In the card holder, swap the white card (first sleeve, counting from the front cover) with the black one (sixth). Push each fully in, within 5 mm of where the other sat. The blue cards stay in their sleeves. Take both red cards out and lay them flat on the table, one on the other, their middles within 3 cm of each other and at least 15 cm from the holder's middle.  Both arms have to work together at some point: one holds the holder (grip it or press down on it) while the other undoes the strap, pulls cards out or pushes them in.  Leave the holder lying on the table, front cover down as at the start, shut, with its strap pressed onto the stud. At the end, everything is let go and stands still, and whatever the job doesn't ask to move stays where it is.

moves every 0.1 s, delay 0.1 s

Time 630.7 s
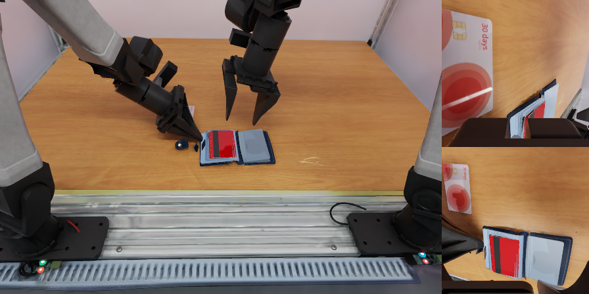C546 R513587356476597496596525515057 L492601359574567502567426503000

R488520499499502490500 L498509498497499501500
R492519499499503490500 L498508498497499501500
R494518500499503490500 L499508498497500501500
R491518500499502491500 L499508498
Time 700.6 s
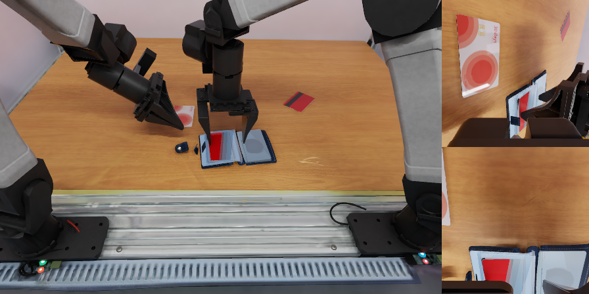C546 R507600354500600495598500518072 L482592358577564501564424506000

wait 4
R500502500
R500504500
R500503499499500499495
R501503499499500499495
R501503500
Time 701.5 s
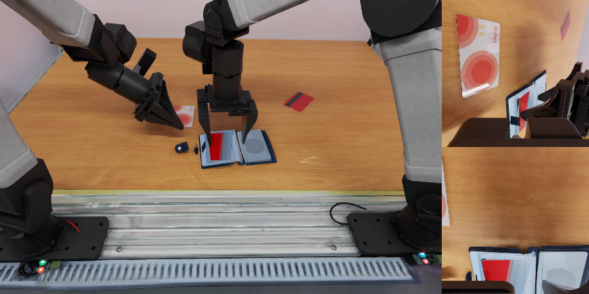C546 R507600353500600494598501518068 L482592358577564501564424506000

R503503500
R503503500
R503503500
R503503500500500498496
R503503500
R502503501
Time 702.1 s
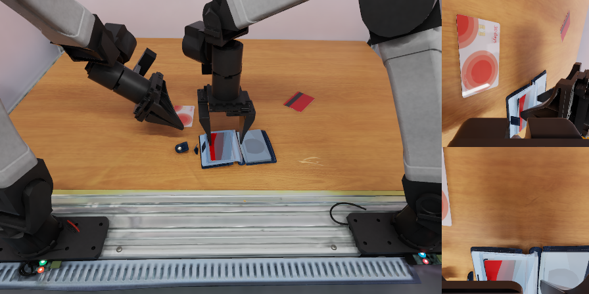C546 R506600353499600494598502518063 L482592358577564501564424506000

R503503501
R503503501
R503503501
R503503501501500498495
R503503501501500498495
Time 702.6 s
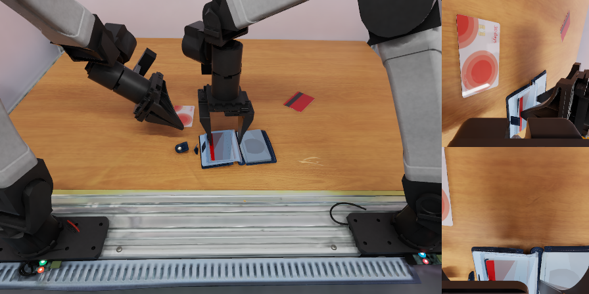C546 R506600353499600493598502518060 L482592358577564501564424506000

R504503500501500498495
R504503500
R504503500
R504503500
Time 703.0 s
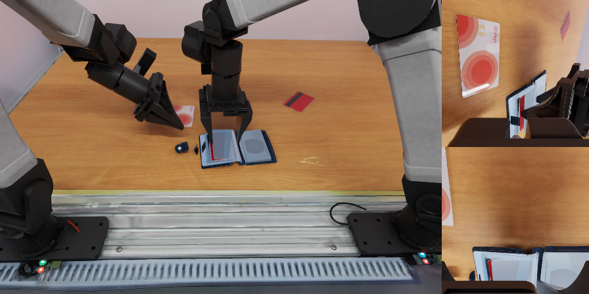C546 R506600353499600493598502518055 L482592358577564501564424506000

R504503500501500498495
R504503500501500498495
R504503500501500498495
R505503500501500497505
R505503500
